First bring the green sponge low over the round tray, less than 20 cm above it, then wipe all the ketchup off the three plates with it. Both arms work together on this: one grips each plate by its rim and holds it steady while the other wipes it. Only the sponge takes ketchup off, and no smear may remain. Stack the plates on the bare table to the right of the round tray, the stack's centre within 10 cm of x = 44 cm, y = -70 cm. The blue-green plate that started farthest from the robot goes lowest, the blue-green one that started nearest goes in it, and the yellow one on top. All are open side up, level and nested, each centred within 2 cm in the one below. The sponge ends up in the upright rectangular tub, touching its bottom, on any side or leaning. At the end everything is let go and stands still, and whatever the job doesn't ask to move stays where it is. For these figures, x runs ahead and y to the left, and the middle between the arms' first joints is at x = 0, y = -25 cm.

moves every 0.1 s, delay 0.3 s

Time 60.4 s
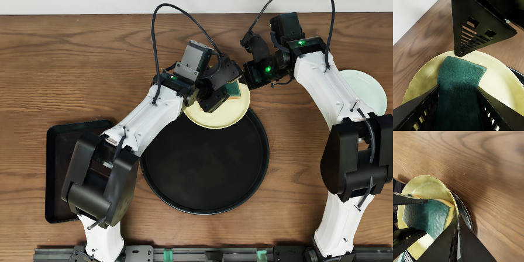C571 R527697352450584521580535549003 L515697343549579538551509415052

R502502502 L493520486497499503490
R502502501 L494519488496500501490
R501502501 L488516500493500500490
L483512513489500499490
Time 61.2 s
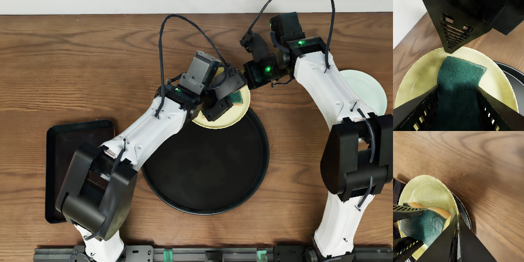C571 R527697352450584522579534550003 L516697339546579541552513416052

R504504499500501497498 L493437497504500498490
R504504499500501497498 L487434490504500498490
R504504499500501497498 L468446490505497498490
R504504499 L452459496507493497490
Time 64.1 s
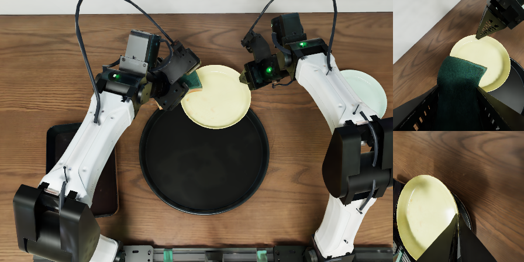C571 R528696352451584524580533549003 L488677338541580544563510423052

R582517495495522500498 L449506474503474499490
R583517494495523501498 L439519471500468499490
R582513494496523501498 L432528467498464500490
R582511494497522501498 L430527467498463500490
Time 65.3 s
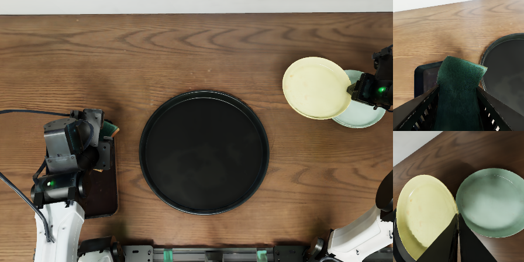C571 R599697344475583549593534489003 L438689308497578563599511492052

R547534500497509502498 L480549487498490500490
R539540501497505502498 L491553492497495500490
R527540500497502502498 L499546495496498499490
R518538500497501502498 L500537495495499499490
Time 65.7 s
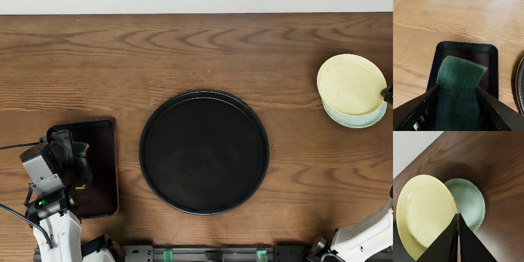C571 R624699342486583555589534471003 L417702298475579557596512525052

R510533501 L499527497497499500490
R505533500 L498522498
R503530497497499502498 L499516496497499500490
R500529494496499503498 L499510497497499500490
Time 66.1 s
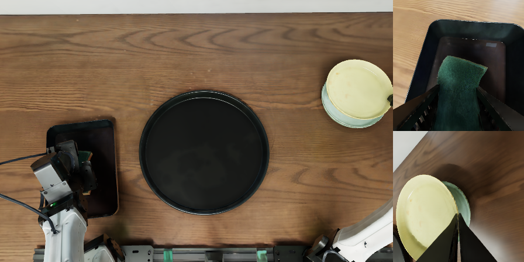C571 R632707342489583555588534466003 L417716297475580555596511527052

R499527493496499503498 L498504499
R500526493496499503498 L497503499
R500525493495499503498 L497504499
R500524494495499503498 L498503499
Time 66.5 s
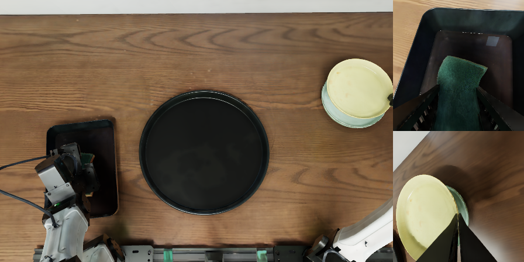C571 R633708343490582556588534467003 L417720296476580554596511527052

R500520495496499503498 L498503499
R500511496 L498502499
R500503498 L499501499
hold
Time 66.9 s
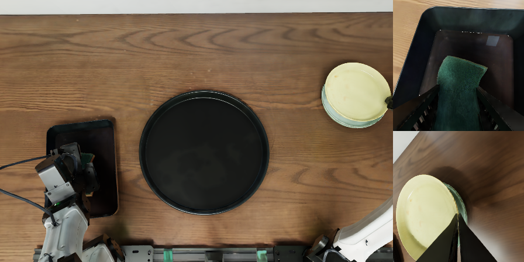C571 R633713342488583554588534467003 L417721296476581554596511527052

hold
hold
hold
hold
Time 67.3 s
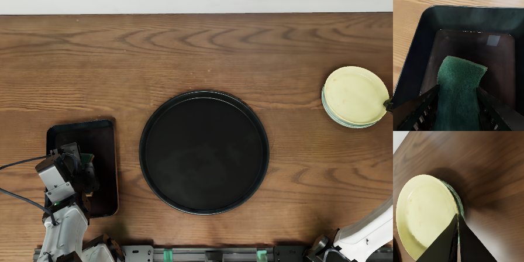C571 R633715341487584553588534466003 L416721296475581554596511527052

hold
R500499501500500500522 L501500500500500500528
R501499501500500500522 L501500500500500500528
R501499501501500500514 L500500500500500500523
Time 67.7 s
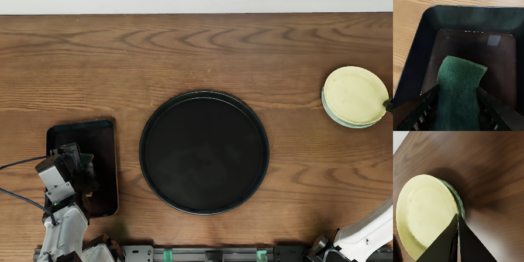C571 R633715341487584553588535467003 L416721296475581553595512528052

R503500500
R503500500
R503500500
R503500500
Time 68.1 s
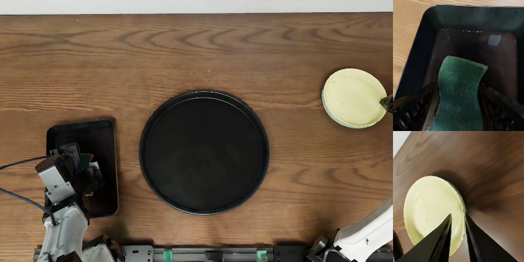C571 R632715342485583553587536467024 L416721296474581553595512528079

R505493504501501497500 L498491505503500501500
R507487508503500496500 L495483510506500503500
R512471511505500495500 L493470512508500504500
R515457513506500494500 L493460512508500504500
R515442507506500494500 L493449512507500504500
R515432502506500494500 L494441512506500503500
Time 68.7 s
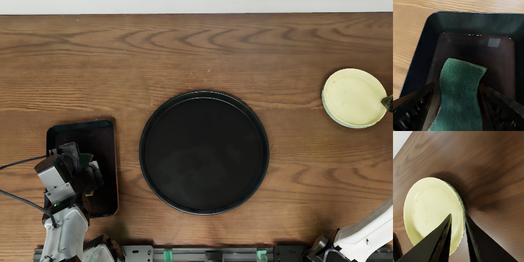C571 R633713342487583554588535467024 L416719296473579555595513528080

R513423493505500495512 L496438508505500503500
R511414489505499494512 L496436507505500503500
R506420484505499496516 L499443502503500501500
R501432481504498497511 L501452497500500499500
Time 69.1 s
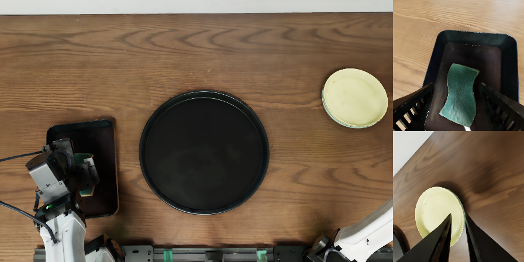C571 R637702343488583554588535466027 L416708296473579555595513528080

R496453482502498499509 L502466496499500499500
R494467486501498500500 L501474499500500500500
R494475493502498499500 L499481502
R496477498504498498500 L498484504
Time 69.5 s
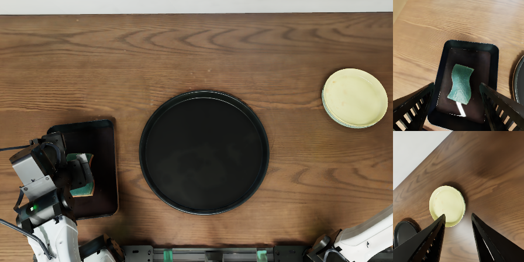C571 R640684337487584552587535465047 L417694293474581553595512528080

R497479500505499498500 L497486505503500501500
R496480499504499498500 L497486505503500501500
R496481499504499498500 L497486505503500502500
R496481500504499498500 L497486506504500502500
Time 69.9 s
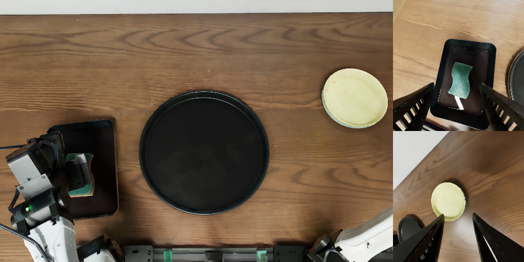C571 R639682334485585550587536465050 L418692292475582551595512528080

R497481500504499498500 L498490504503500501500
R497484500503499498500 L499494502
R499490500 L499496502
R499498500 L500498501
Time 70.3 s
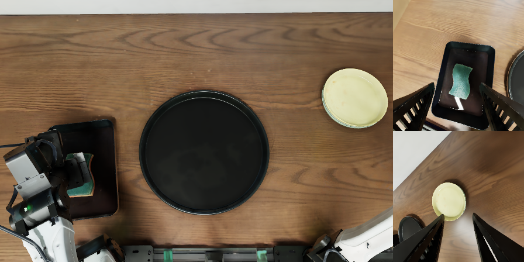C571 R639680334485585551587536465050 L417690293474581552595512528080

R500502500
R500503500
R500503500
R500503500
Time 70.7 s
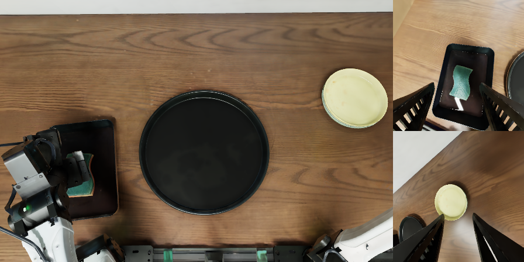C571 R638676334487583553588535467050 L417688293474581553595512528080

R500503500
R500503500
R500503500
R500503500
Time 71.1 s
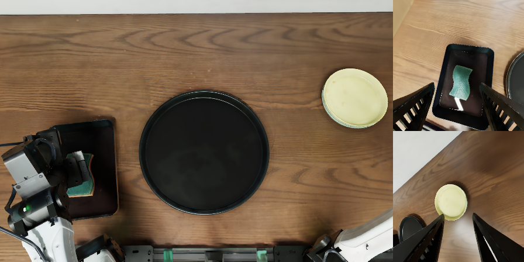C571 R638676334487583553588535467050 L417688294474581553595512528080

R500503500
R500502500
R500502500
R500502500
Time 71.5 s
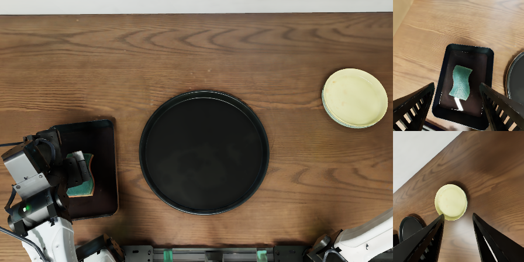C571 R638676334487583553588535467050 L417688294474581553595512528080

R500502500
R501502500
R501502500
R500502500
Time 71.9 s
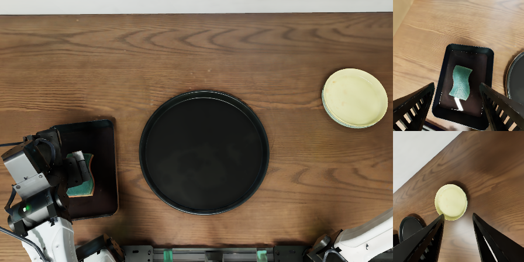C571 R638676334487583553588535467050 L417688294474581553595512528080

R500502500
R500502500
R501502500
done
